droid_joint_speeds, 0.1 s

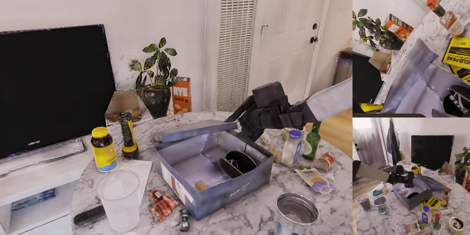R joints 3 115 74 12 26 71, 565 -5 191, 81 -39 -43, -56 -33 -76, 61. Camera 181 599 586, 66 -60 -45, -69 -72 -4

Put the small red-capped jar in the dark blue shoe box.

[-0.60, -0.65, -0.64, -0.17, -0.95, -1.37, 0.18]
